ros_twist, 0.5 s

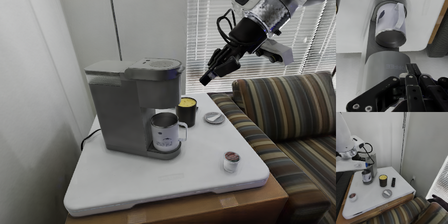R 593 110 265, 41 53 -74, -78 63 1, 4. Camera 325 479 434, 65 -57 -51, -67 -74 -4

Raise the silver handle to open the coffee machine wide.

twist: {linear: {x: 0.017, y: 0.016, z: -0.014}, angular: {x: 0.15, y: -0.14, z: 0.09}}
gripper: {position: 0.000}
